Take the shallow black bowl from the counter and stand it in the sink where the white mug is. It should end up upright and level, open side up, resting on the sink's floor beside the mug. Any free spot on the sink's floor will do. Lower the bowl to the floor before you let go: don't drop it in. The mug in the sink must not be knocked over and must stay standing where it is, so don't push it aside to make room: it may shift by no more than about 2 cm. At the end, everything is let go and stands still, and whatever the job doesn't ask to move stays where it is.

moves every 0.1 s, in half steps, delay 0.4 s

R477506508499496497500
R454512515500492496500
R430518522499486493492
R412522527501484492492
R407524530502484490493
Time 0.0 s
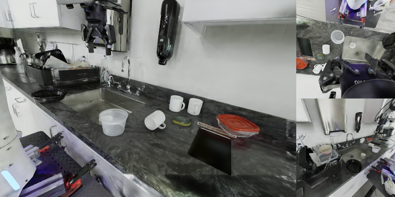C521 R452510382503600507410500544086e380444279

R405524529504486491495
R408524528504486491495
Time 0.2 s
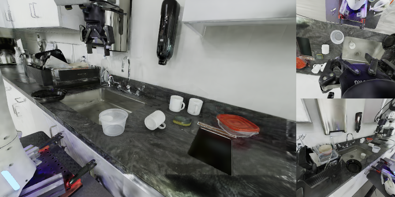C521 R448512384504600505409502541084e380445279

R408526528504486491495
R437518519505490493500
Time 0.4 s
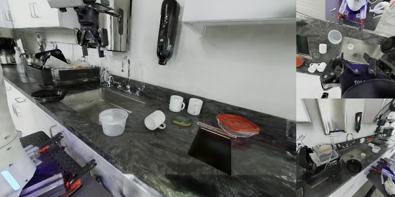C521 R441513386506600504407504536078e380445277

R437518521505490493494
R431520523505490493494
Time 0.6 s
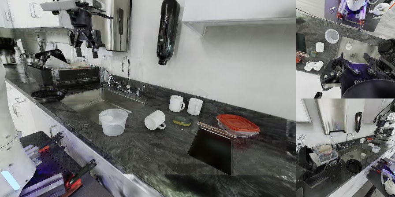C521 R433515388508600504405506532072e379446275

R418524528503488493500
R437520521503492493500
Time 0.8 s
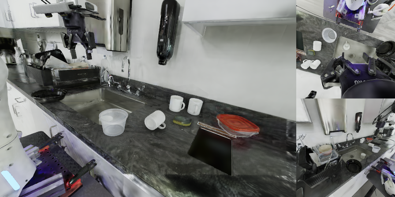C521 R427517390510599504404509528072e379447274

R434520522503490493495
R431522525502490494495
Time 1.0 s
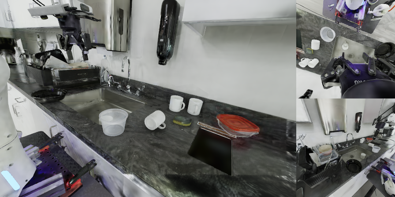C521 R422519392512599505403510524066e380448273

R418526528502486494500
R438522523502490496500
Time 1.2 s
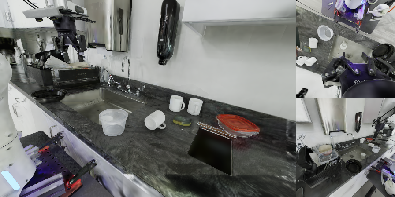C521 R416520393514599505403513521066e380448273

R436524527502490496495
R431528529502490494495
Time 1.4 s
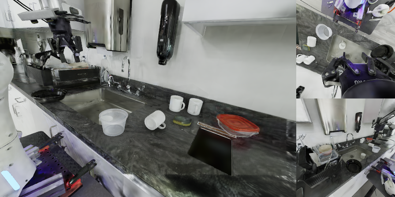C521 R413521394515599505403514518061e380448273

R419532532501488494500
R409536535501486494494
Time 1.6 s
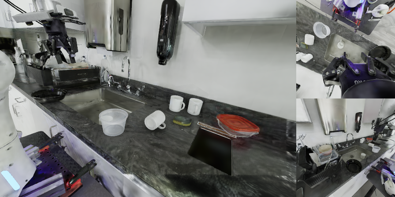C521 R407523396517598506402516514061e381448273

R406536536501484494494
R405534538501484494500
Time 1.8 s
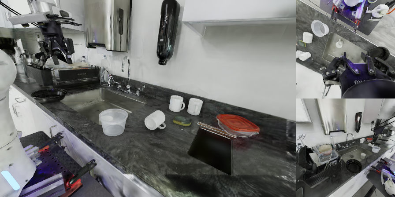C521 R403525397518598507402517511056e381447273

R430522531499490497500
R427520532499490497495
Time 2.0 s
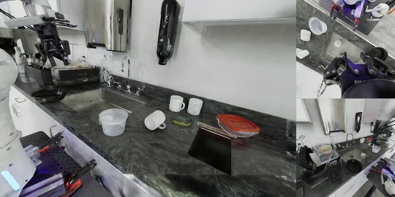C521 R397527399521598507402520507055e381446275

R424522535499490497495
R412528538500486496500
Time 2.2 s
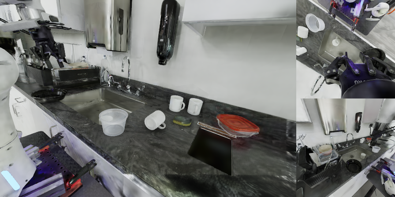C521 R391530401523597509403523502050e382445277

R405534539498486495496
R403536539498484495500
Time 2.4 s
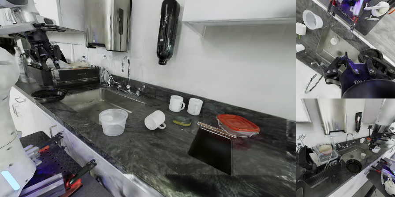C521 R386532402524597509403524499049e382444279

R406536540497484492500
R409536544498484490500
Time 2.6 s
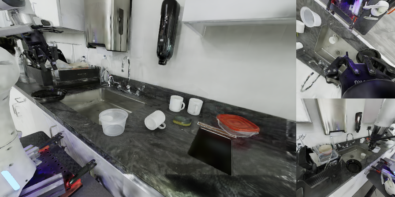C521 R379535404525596510404526495045e381442283

R411538544498484490500
R414540548499484493500
